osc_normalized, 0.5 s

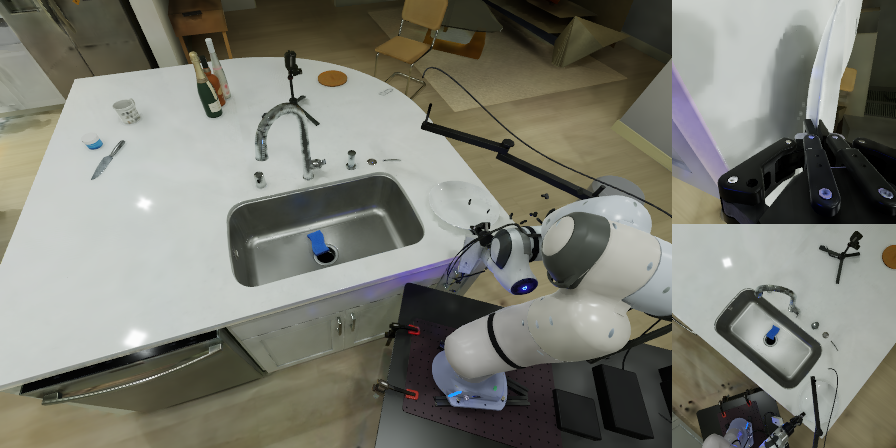R 467 -4 61, 86 24 -46, 45 10 89, 6. Camera -308 298 978, 58 17 -80, 27 -96 0

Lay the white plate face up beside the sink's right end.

[-0.002, -0.003, -0.106, 0.002, -0.004, -0.003, 1.00]
